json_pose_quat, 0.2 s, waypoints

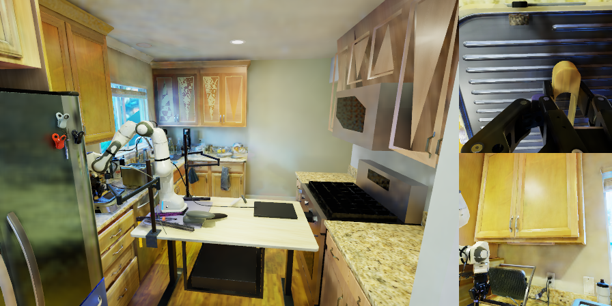R 492 133 112, -1 -10 -99, 100 8 -2, 25. Camera -694 1546 772, 12 -97 -20, -99 -12 0
{"arm": {"position": [0.492, 0.133, 0.112], "rotation": [0.031, 0.679, 0.733, -0.040], "gripper": 0.025}}

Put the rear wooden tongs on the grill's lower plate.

{"arm": {"position": [0.499, 0.143, 0.104], "rotation": [0.031, 0.672, 0.739, -0.031], "gripper": 0.000}}
